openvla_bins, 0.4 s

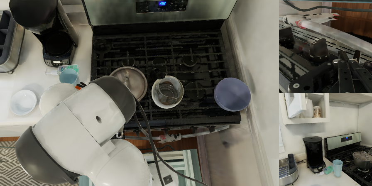R -90 232 959, 63 12 77, -76 28 58, 0. Camera 971, 0 -32 -95

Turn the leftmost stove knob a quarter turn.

120 128 128 127 120 131 0
